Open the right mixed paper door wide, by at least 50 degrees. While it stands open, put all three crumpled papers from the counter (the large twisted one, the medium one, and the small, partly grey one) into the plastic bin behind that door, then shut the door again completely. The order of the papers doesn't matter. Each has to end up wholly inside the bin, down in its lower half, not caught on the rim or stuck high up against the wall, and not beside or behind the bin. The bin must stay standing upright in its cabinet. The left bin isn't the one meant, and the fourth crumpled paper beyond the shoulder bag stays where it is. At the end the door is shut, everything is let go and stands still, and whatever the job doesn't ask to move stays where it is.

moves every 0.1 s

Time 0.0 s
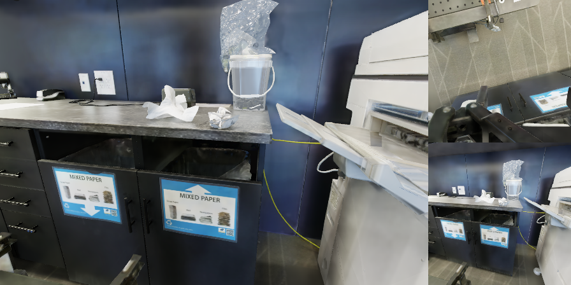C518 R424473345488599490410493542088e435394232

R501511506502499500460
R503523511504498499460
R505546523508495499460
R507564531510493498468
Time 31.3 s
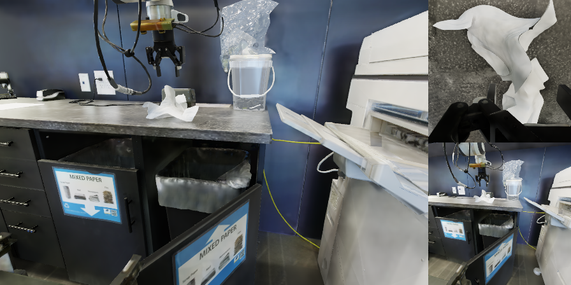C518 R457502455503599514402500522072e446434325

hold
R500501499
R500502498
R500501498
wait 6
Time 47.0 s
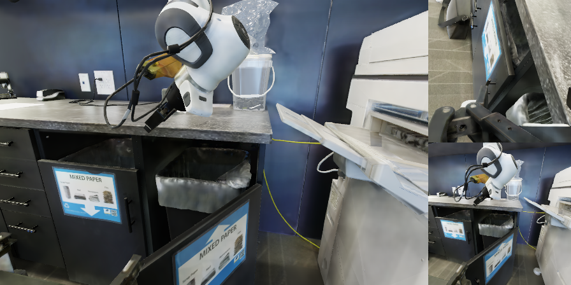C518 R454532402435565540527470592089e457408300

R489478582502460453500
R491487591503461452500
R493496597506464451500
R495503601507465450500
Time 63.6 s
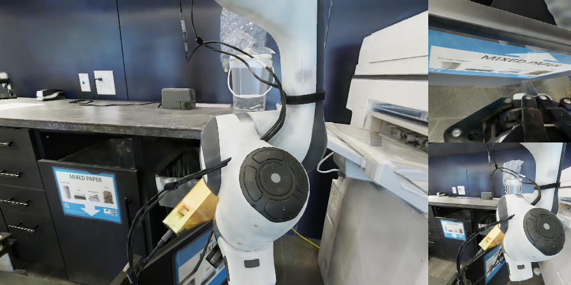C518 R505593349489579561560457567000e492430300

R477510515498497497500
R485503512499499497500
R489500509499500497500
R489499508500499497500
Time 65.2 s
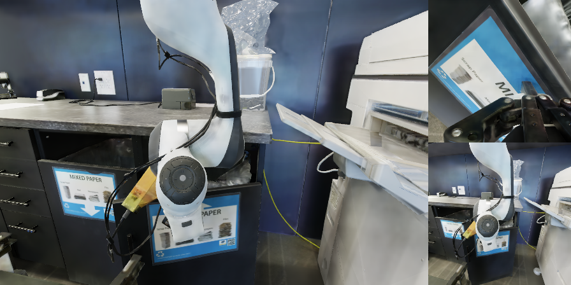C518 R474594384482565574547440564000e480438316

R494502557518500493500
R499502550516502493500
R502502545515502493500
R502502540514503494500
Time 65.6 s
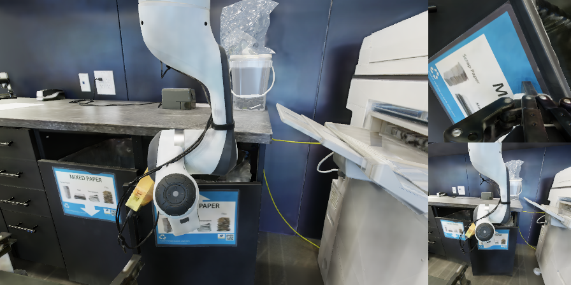C518 R471594401484552584544427553000e478446321

R503501536513503494500
R503501531512503494500
R503501527511502494500
R503500524509502495500
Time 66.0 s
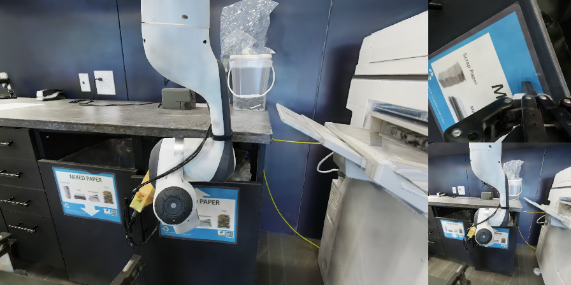C518 R471594409486544589542421545000e478451323

R503500521507502496500
R504499520506502496500e503513502
R504498520505502496500e504512501
R505498521504503497500
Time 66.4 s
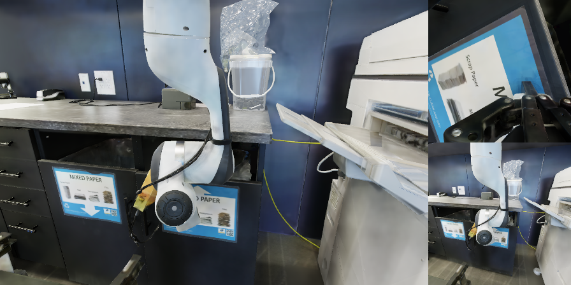C518 R471594415486539591541419541000e478455324

R508499521503503497500
R509500518502503497500
R510499519502503497500
R510497519502503497500
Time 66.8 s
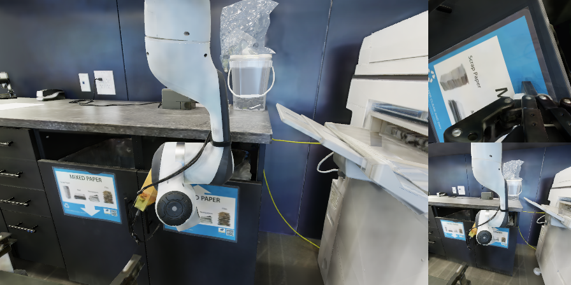C518 R470595416487539591541419541000e479456324

R510496519503503497500e505507499
R508493509503503497500e508501496
R507490500503503497500
R504481486503502497500
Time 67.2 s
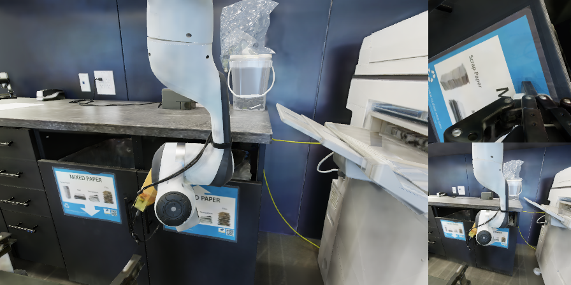C518 R470596416487539591541419541000e480457323

R501471471503502497500
R497455460502502497540
R493441453502502498540
R493438457502501498540
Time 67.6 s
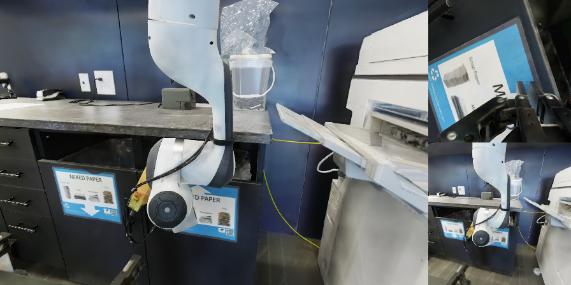C518 R470590410488538592542418540011e482451320

R494440461502501497540
R497454471501501497540
R498468479501501497540
R499479486502502497540e500480488
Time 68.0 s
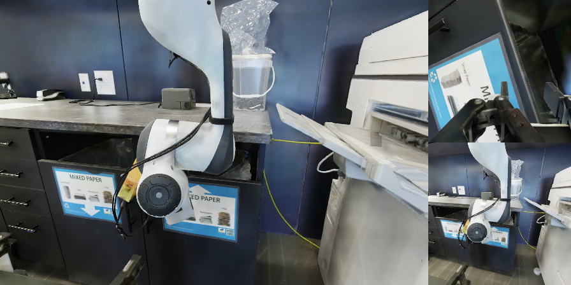C518 R469579403487538591541418540047e482439315

R500486490502502498540e502487491
R502489492502502498533
R503490493502502497525
R503490494501502497516
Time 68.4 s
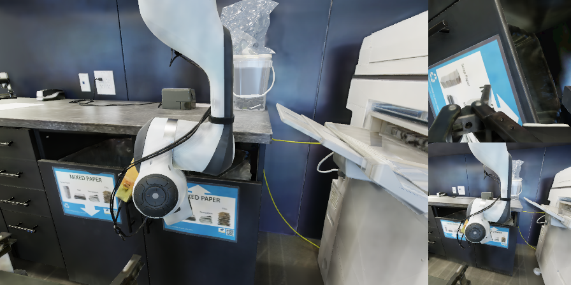C518 R468577401488538592541418539082e483437314

R502492496501502498507
R500494499
R500497500
hold
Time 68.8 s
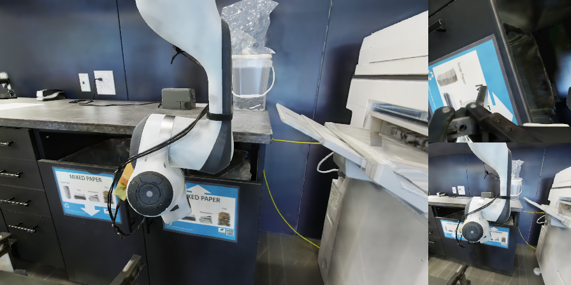C518 R468575400490537592540416538089e482435313

hold
R500502501
R500502501
R500502501
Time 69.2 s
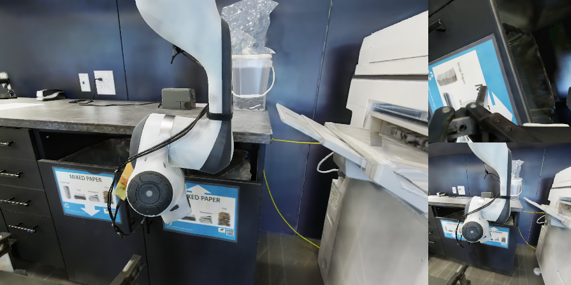C518 R469575400490537592540416538089e482435313

R500502501
R500502501
R500502501
R500502501
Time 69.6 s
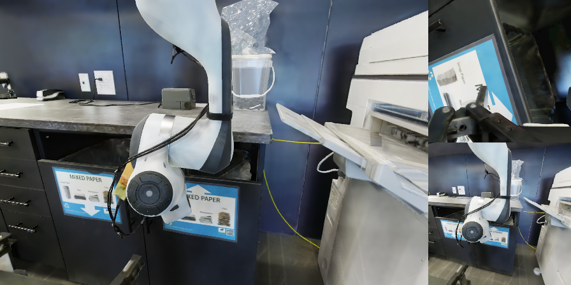C518 R469575400490537592540416538089e482435313

R500502501
R500502501
R500502501
R500502501
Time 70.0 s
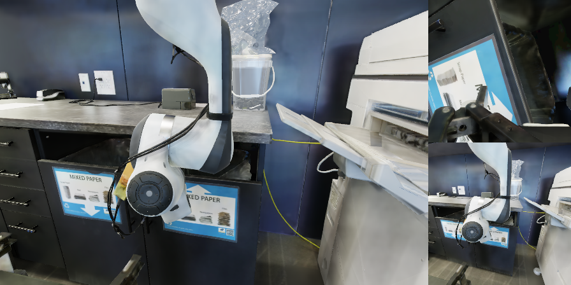C518 R469575400490537592540416538089e482435313

R500502501
done
